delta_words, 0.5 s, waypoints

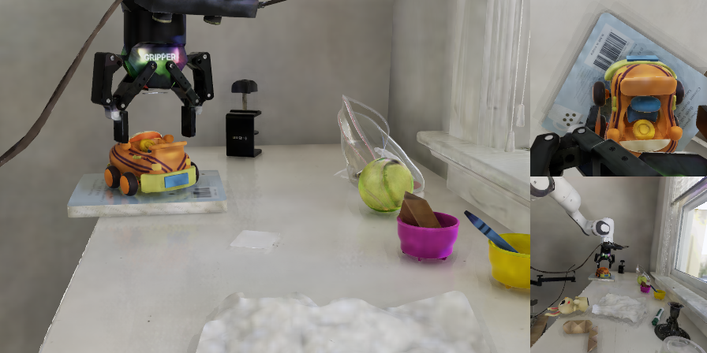R -131 143 790, -2 100 -2, -77 -3 -63, 88. Camera 220, 0 23 97, 100 0 0

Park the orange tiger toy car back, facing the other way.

R down 29 away 1 tipaway 1 cw 1 tipright 1 close 44
